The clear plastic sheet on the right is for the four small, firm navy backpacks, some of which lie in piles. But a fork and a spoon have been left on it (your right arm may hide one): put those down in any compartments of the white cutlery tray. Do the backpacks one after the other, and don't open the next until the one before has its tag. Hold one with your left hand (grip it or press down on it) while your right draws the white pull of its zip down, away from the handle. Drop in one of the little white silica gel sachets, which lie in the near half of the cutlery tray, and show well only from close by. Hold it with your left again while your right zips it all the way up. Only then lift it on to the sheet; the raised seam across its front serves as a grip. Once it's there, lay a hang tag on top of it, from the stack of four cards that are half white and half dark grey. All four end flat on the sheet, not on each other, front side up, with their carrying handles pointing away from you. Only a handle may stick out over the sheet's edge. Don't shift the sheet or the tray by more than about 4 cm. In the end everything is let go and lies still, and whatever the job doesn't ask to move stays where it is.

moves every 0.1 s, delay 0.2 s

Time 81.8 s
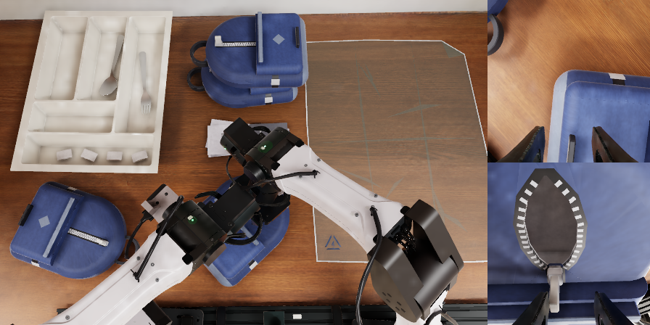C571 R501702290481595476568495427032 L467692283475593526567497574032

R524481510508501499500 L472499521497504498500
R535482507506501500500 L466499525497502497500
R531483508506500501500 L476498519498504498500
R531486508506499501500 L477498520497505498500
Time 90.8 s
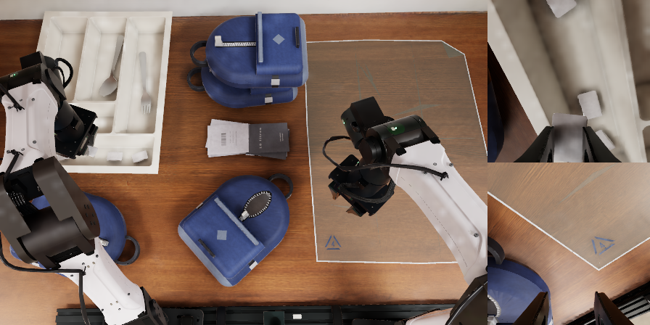C571 R547694295486598485568499427032 L413703327498600497537503593019

L539478492505530500490
L540480493505530500490
L541481493506530500490
L541482494506530499490
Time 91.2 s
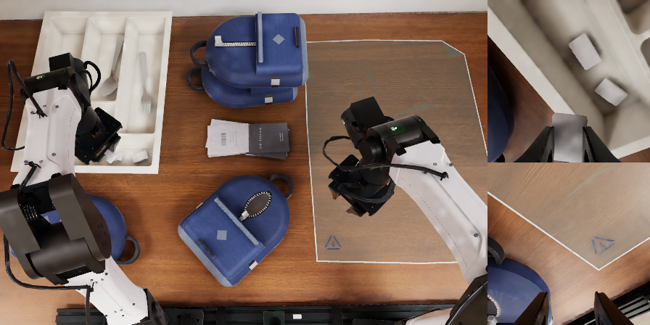C571 R547694295486598485568499427032 L426700322499600496562504578019

L540482495507530499490
L540483496507530499490
L541483495507530498490
L542484495507529498490
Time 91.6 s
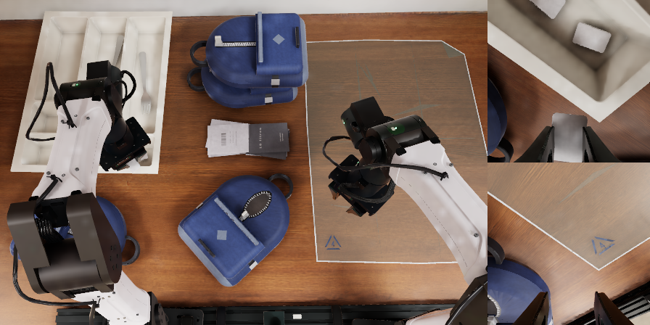C571 R547694295486598485568499427032 L439699318499600495582504557019

L542484495507529498490
L543484495506529497490
L543484494506529497490
L543485494506529497490
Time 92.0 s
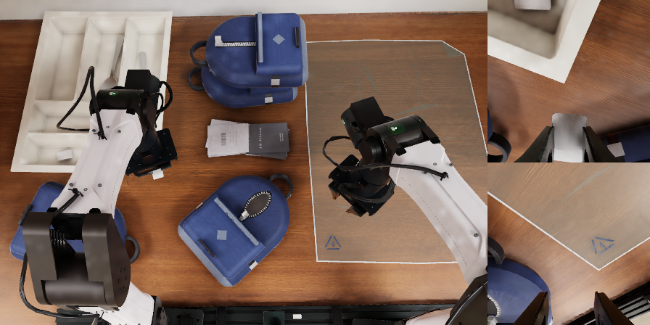C571 R547694295486598485568499427032 L452699314499600495595503530019

L543485493506528496490
L543485493506528496490
L544485493506528495490
L545485493506528495490
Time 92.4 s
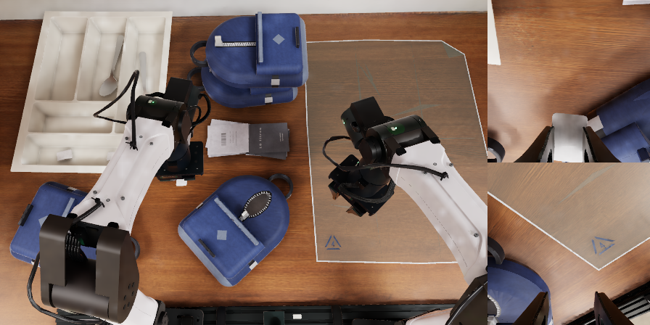C571 R547694295486598485568499427032 L466699311498600495600502501019

L545485493506528495490
L545485493506528494490
L545485493505528494490
L546485493505529494490
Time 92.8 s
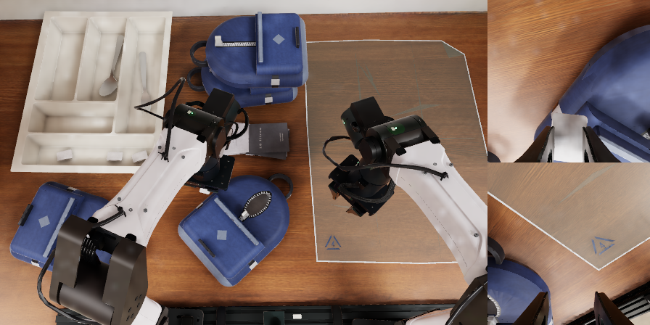C571 R547694295486598485568499427032 L479699307498600496596501473019

L548485494505529494490
L550486496504528494490
L548487499504526494490
L537488502504520494490
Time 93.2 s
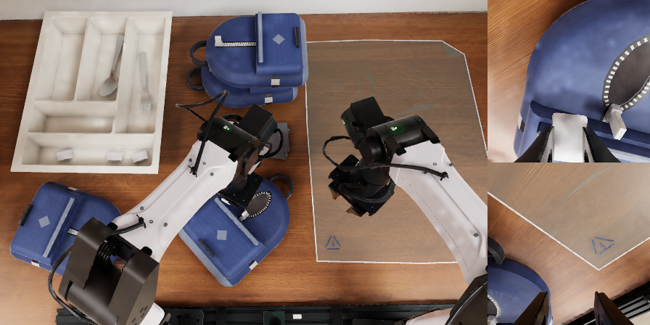C571 R547694295486598485568499427032 L492699301498600497584500446019

L527495504504514494490
L522499507504510493490
L519503505503508494490
L515505501501508496490
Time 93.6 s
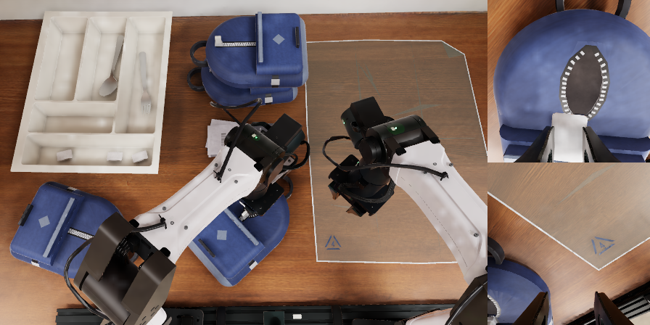C571 R547694295486598485568499427032 L501700300499600499573500432019

L511502498500506497490
L509502499500505497490
L509501501501504496490
L508503501501503496490
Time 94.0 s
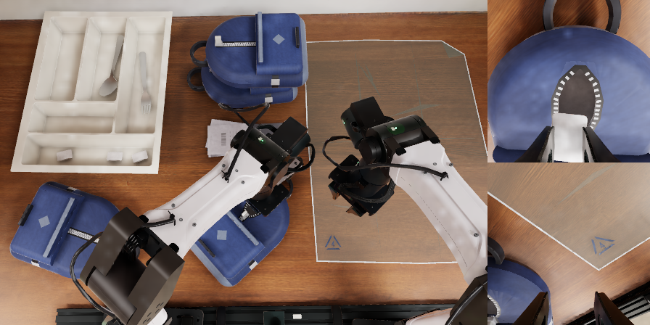C571 R547694295486598485568499427032 L503703301500600500570500429019

L507504500500503497490
L507503500500503497490
L508501501500503497490
L508498501501503496490
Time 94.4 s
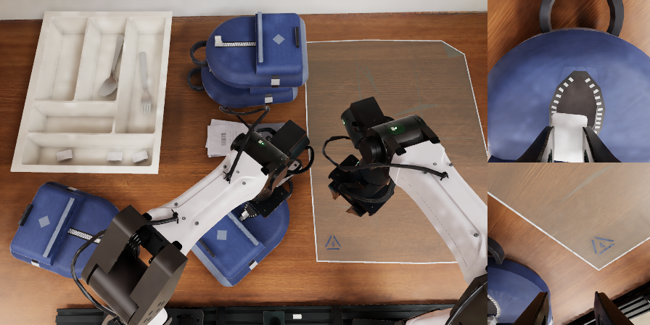C571 R547694295486598485568499427032 L504705301500600500570500429019

L508496501501503496490
L508495501501503496490
L508494501501503496490
L508493501501503496490
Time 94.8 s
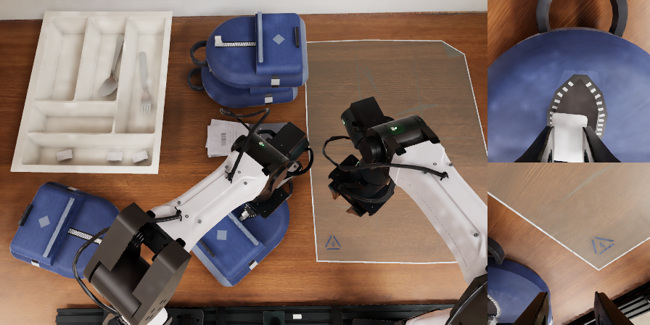C571 R547694295486598485568499427032 L504707301500600500570500429019

L507494501501503497490
L506494502501502497490
L506494502501501497490
L505494502
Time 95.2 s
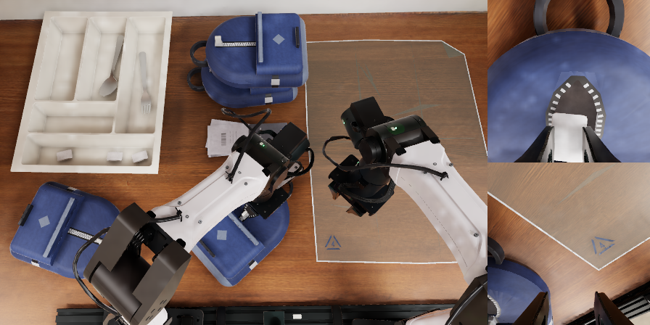C571 R547694295486598485568499427032 L504707301500600500568500427019

L504494502
L504494503
L503494503
L503495503
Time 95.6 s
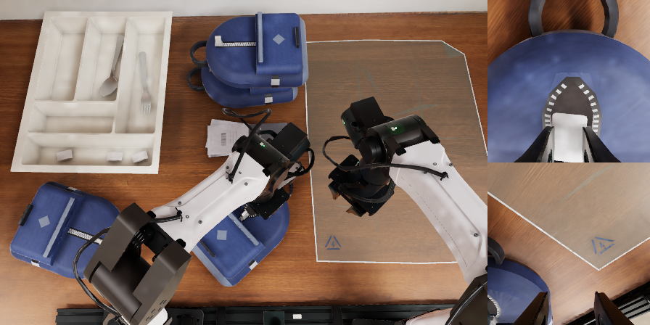C571 R547694295486598485568499427032 L504707300501600499568499427019

L502496502
L501496502
L501497501
hold
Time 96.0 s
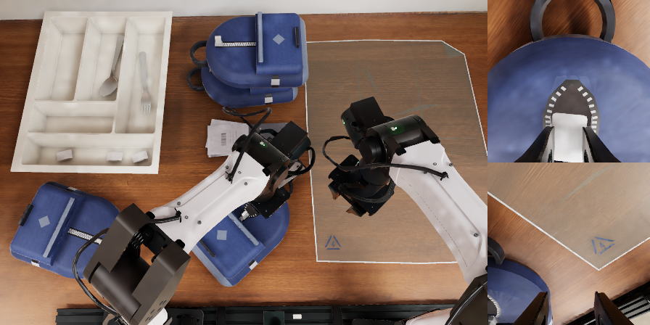C571 R547694295486598485568499427032 L505706301502600500568499427019

hold
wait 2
L500505498
L500509497
L499509496
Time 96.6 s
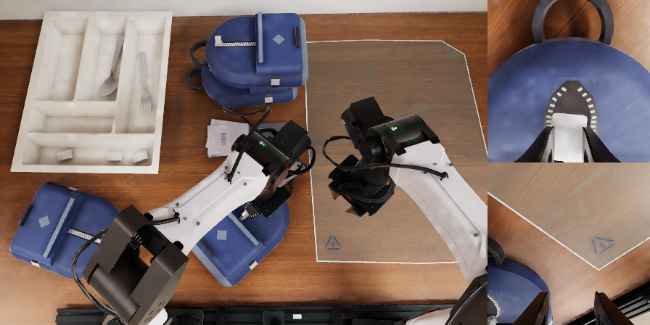C571 R547694295486598485568499427032 L506705301503600501568499426019

L495509494
L493510493497499503490
L493510493497499503490
L493509493497499503514
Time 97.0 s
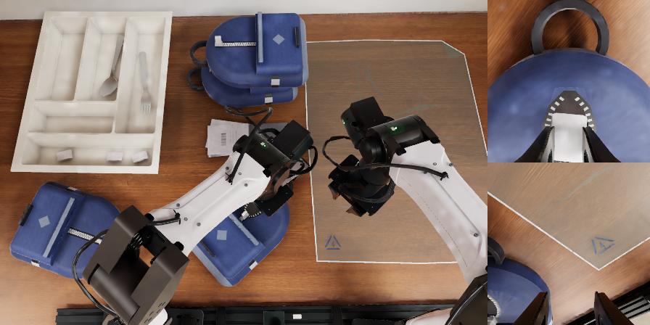C571 R547694295486598485568499427032 L507705302505600503567499426019

L493509493497499503514
L494509493497499502510
L495507495
L497504497
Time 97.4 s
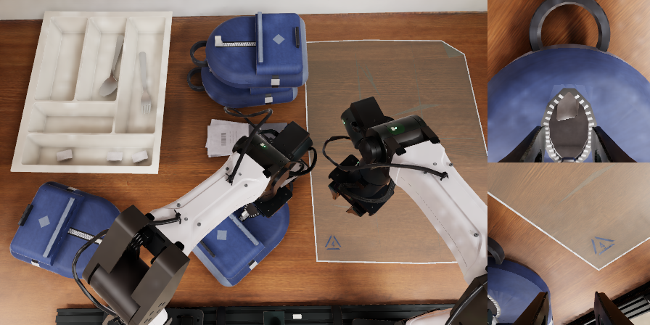C571 R547694295486598485568499427032 L506706301504600502567499426031

L499502500
L500492500
L500483500
L498470499502495501500
L499458502505490499500
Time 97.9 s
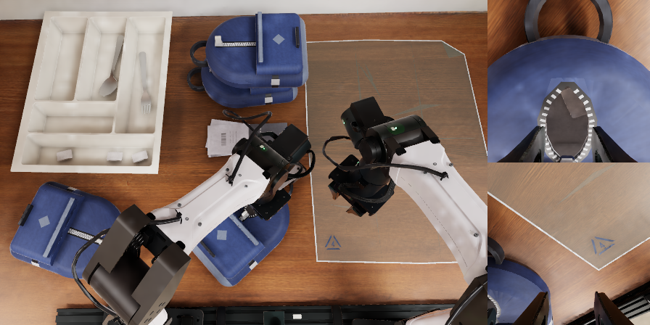C571 R547694295486598485568499427032 L505707300502600499568498427031

L498462501509483499500
L496472500510479500500
L491484496509475502500
L485491493508473504500
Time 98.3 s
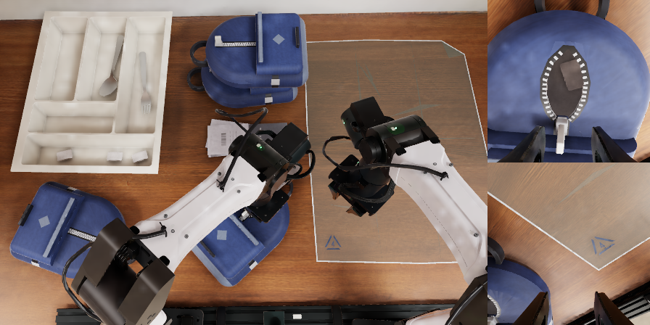C571 R547694295486598485568499427032 L503699297501600500575499434031

L481495491508472505500
L481495491508472505500
L480495491509472505500
L480495491510472505500
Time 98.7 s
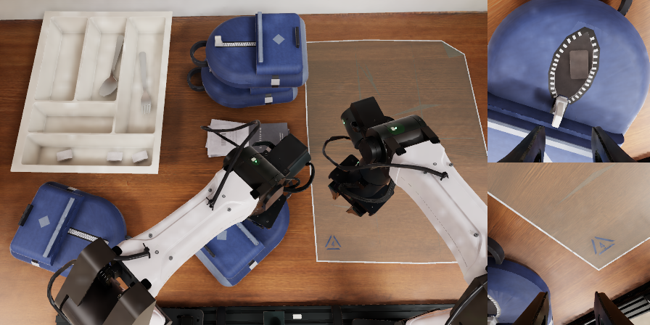C571 R547694295486598485568499427032 L500696293498600506589504455031

L480495491510472504500
L480495492510472504500
L480495492511472504505
L480495492511472503505
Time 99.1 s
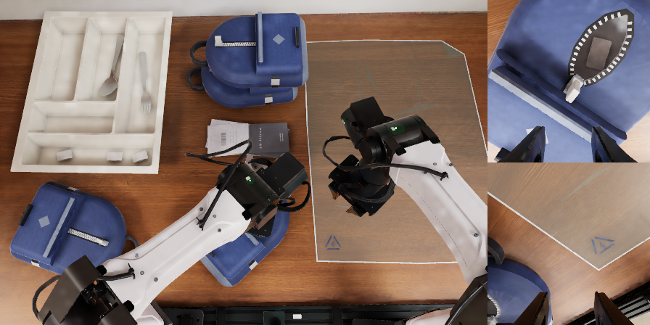C571 R547694295486598485568499427032 L495696289493599512598509480031

L480495492512472503500
L480494492512472503500
L480495492513472502500
L480495493513472502500
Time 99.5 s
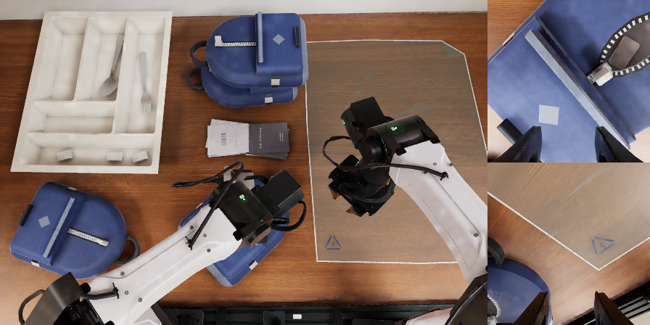C571 R547694295486598485568499427032 L490695284488598517599511507036

R493500499 L479495493514472502500
R485501499 L480495493514472501500
R472501499 L481495494514474501500
R460500498 L482495496513476501500
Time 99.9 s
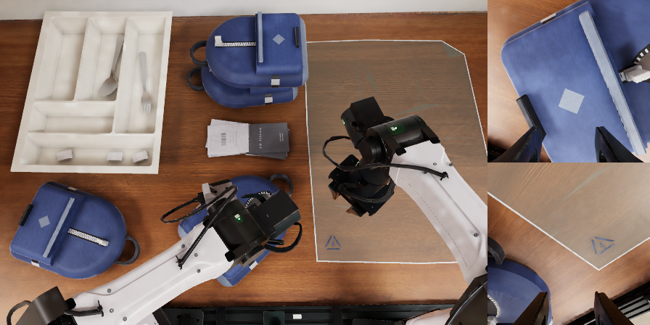C571 R547694294486598485568499427032 L485694280483596522594509533036

R460499500 L485496498512480501500
R459499501502503501500 L486499498512482501500
R457499501501503502500 L486502497511483501500
R457499500501503501500 L486504497510484501500
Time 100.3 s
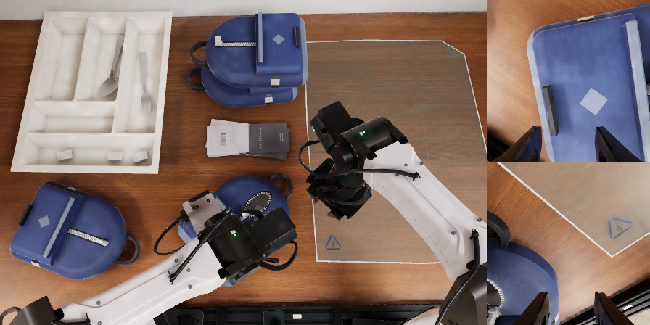C571 R536695293488598484570497429032 L482694276478594527584504554036

R455499500501503502500 L489510500509489502500
R454499500501503502500 L492515503507493502500
R455499499500503502500 L494517504505496502500
R459499499500503501500 L495514504504498503500
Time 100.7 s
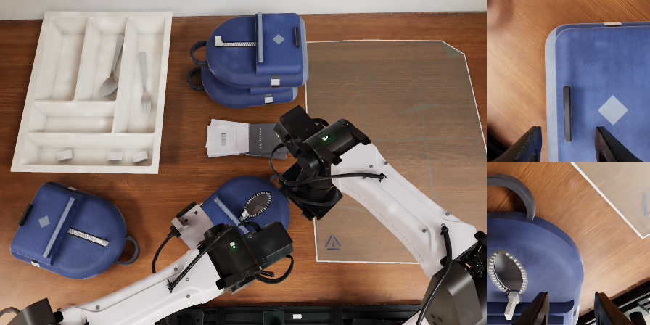C571 R523695293488598485570498429032 L479697274475592529576500566036

R464499499500503501500 L494512504503499504500
R469499498500503501500 L495510504503500504500
R475499498 L495508504503501504500
R479500497 L495506504503501505500
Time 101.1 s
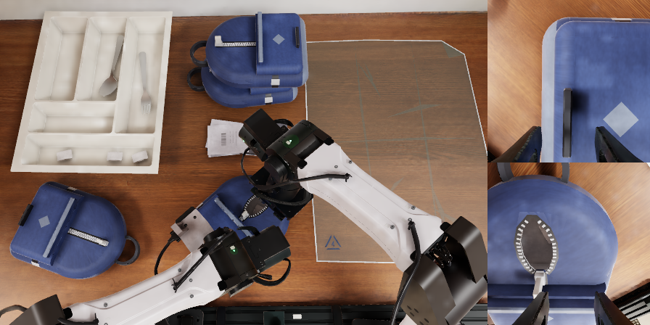C571 R511695293487598485569498428032 L478702274475592530573498568036

R483500498 L495505504502501505500
R485499497 L496503505502501504500
R486499497 L496501505502501504500
R486499497 L496501504502501504500
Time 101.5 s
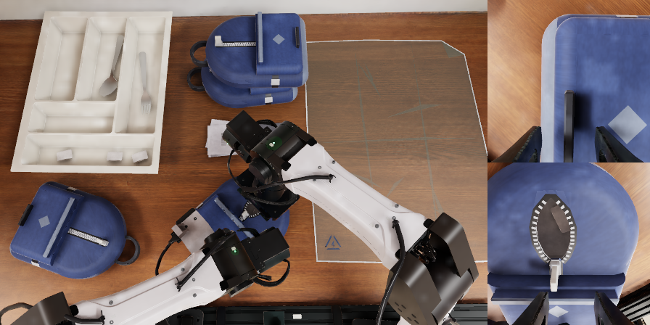C571 R506695293487598486568499427032 L478704274475592530573498568036

R486500497 L496500504502501504500
R487500497 L495500504502501504500
R490500496 L496500504502501503500
R493500496 L497500503502501503500
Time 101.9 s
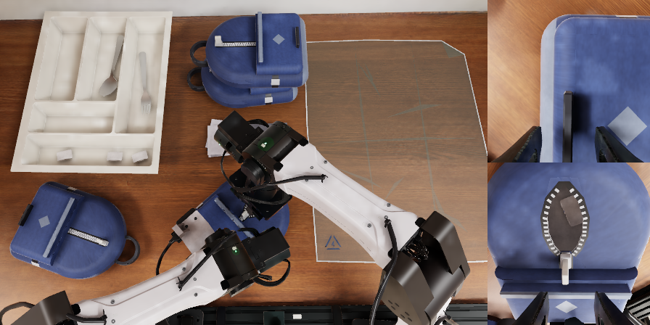C571 R502695294486598487568500427032 L478704274474592530573498568036

R495500496 L498500501
R495500496
R495500496
R496500497
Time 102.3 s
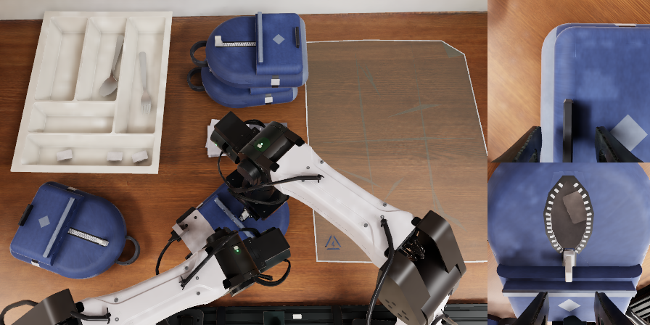C571 R501695294486598487568500426032 L477704275472590532574499568036

R498500498
L501500500499500499464
L501500500499500499464
L500500499499500500489
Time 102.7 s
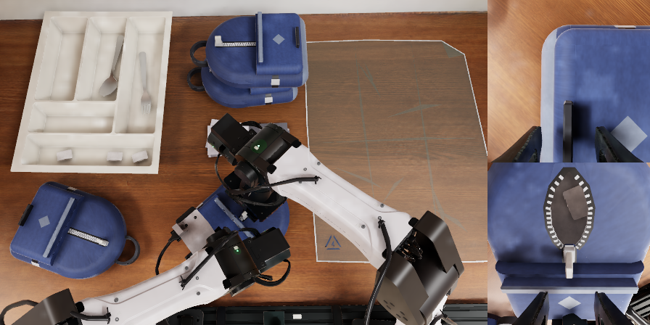C571 R500695293486598486568499427032 L477704275472590533574499567024

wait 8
R499505500
R499509500
R499516500
R500520500
R502523497
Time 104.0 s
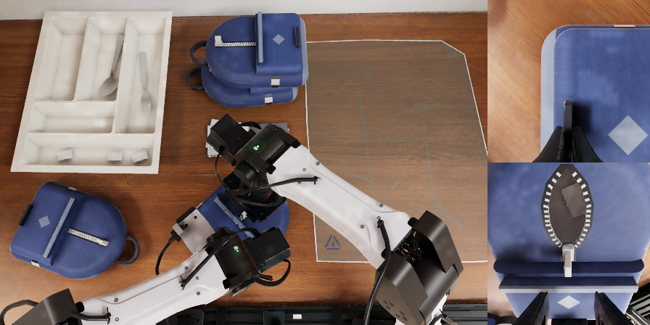C571 R500695293485598486568500427032 L477704275472590533574499567006

R504522495
R503519496
R504515496
R504515496
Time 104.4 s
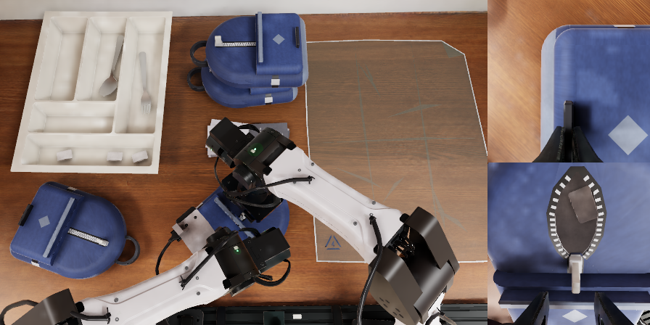C571 R499700294485598487568501427032 L477704275472590533574499567006

R504516496
R504517496
R504515496
R504512496
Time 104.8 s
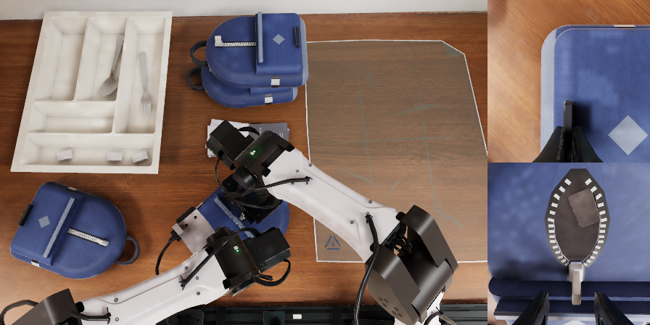C571 R499702294485598487568501427032 L477704275472590533574499567006

R504510496
R504509496
R504509496
R504508496
R503506497
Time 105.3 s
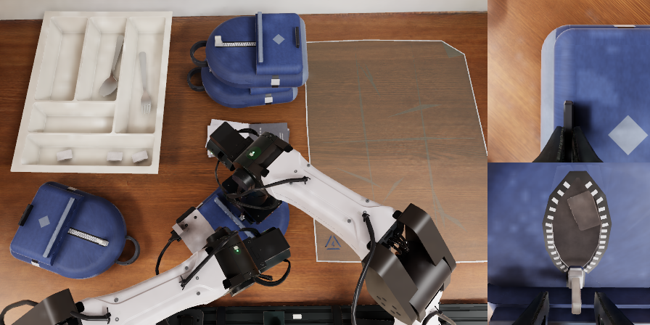C571 R499704293485598486568500427032 L477704275472590533574499567006

R502503499
R501502499
hold
hold
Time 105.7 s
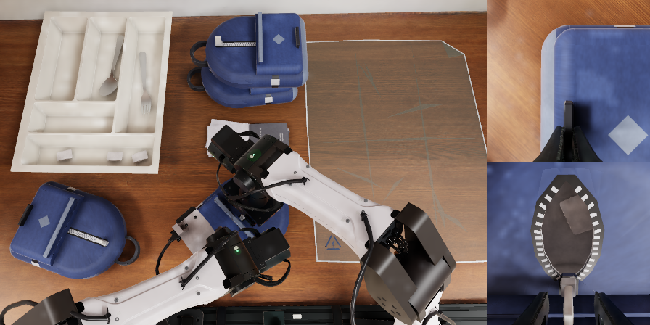C571 R500705292486598486568499427032 L477704275472590533574499567006

hold
hold
R500500500500500500468
R500500500500500500468
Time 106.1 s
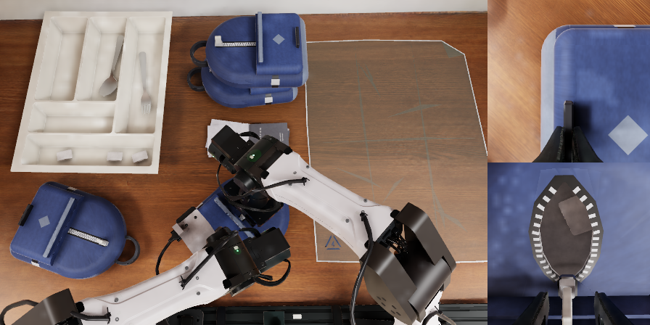C571 R500706292486598485568499427032 L477704275472590533574499567006

R500500500500500500490
R501500499499500500495
R501500499500500500495
R501500499500500500495
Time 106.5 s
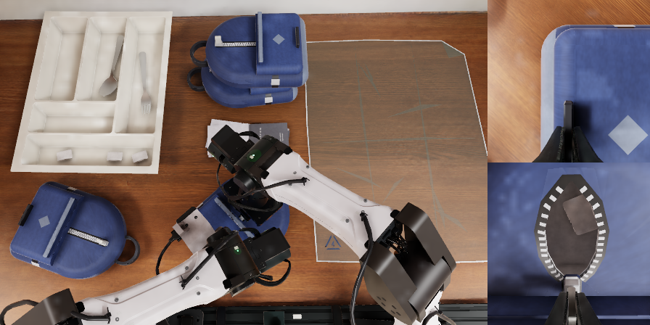C571 R499706293486598486568499427006 L477704275472590533574499567006

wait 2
R507500504500500499495
R512500509501500498495
R519500517503500497495
R525501523504499496495
R532501529505500495495
R538501535507500493495
R542502540508500492495 L497500499
R545502543510500491495 L497500499
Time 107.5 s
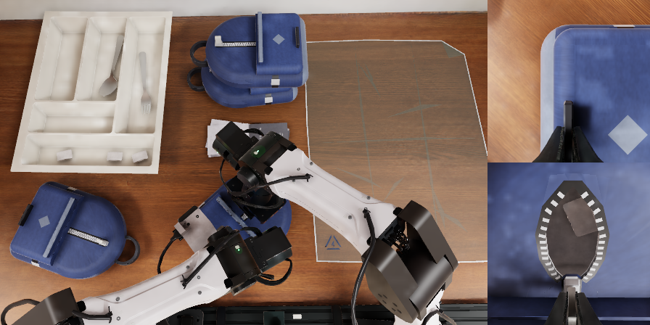C571 R501706294485598485568499427006 L478704276473590533574498567006

R547502545511500489495 L498500498
R547502545512500488495 L498500498
R542502541512500488495 L498500499
R542502541512499487495 L497500499
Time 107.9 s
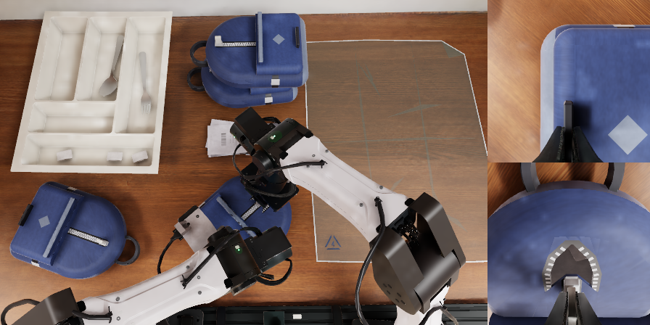C571 R508706300485598485568499427006 L478704276473590533575498567006

R542502541513499486495 L497500499
R542502542513499486495 L497500499
R541502542514499485495 L497500498
R538503539513499485495 L497500498
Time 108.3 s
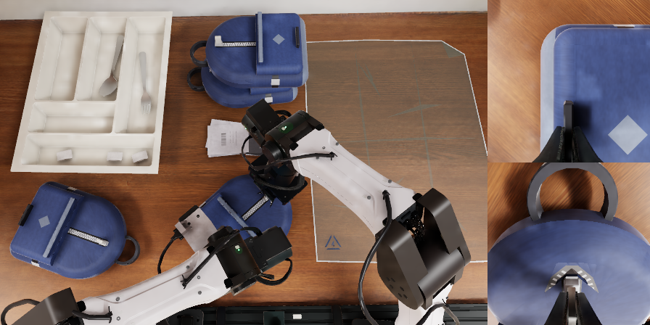C571 R512706303485598485568499426006 L478704276473590533575498566006

R538503538513499485495 L497500498
R539503539514499484495 L496500498
R541503540514499484495 L496500498
R542503541514499484495 L496500498
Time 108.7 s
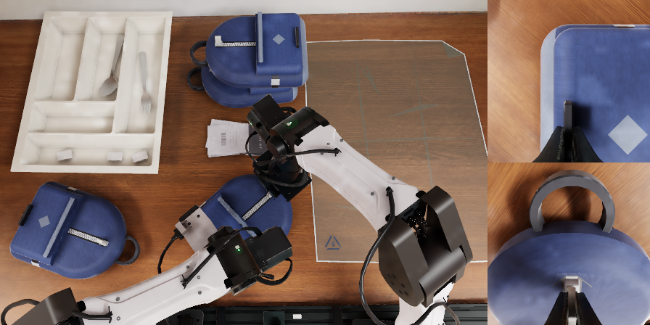C571 R513706304485598485568499426006 L479704276473591533575498566006

R543503542514499483495 L496500498
R543503542514499483495 L496500498
R542503542514499483495 L496500498
R542503542515499484495 L496500498
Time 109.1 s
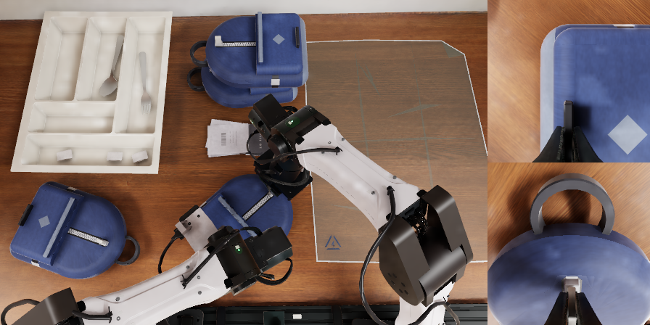C571 R514706305485598485568499426006 L479704276474591533575498566006

R542503541515500484495 L495500498
R542503541515500484495 L495500497
R541503540514500484495 L495500497
R541503540515500484495 L495500497
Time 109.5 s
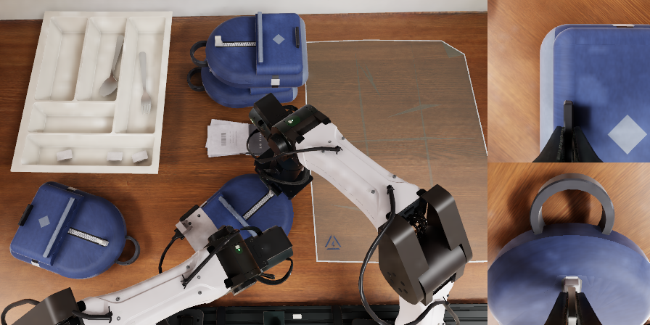C571 R514706305485598485568499427006 L479704276474591533575497566006

R541503541515500484495 L494500497
R531502530511500488495 L497500499500499501496
R521502520507500492495 L500499500500500500496
R511501511504500496495 L500499500500500500528
R501500501500500500495 L499499500500500500528
R501500502500500500527 L500490501501500500518
R502500502501501499527 L500480502
R504493505501501499519 L499468511504502499500
R505486506 L498460518506504497500
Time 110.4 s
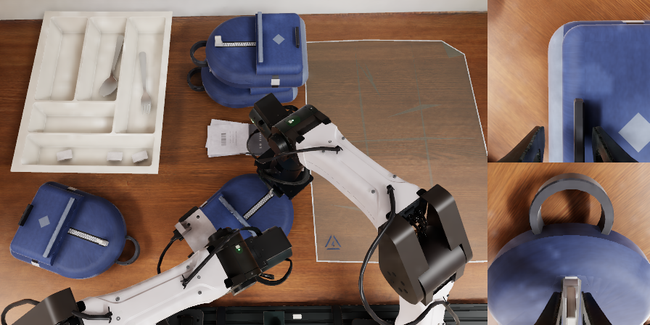C571 R514706305485598485568499427022 L478704274472591530575501566032

R504481509 L496461520506505497500
R500473513505497502500 L489471530508509499500
R497468514507493503500 L483479538509513501500
R496466512507490503500 L478483543510517503500
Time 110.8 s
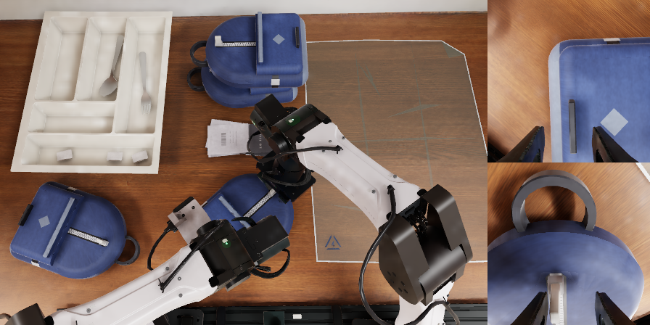C571 R516704303488597481568495427033 L477693277476592532577498564032

R495471511509486504500 L475484543510519506500
R493477509510484504500 L471487541509520509500
R492481506510482503500 L470490538507521511500
R490481504511480503500 L470493535506521511505
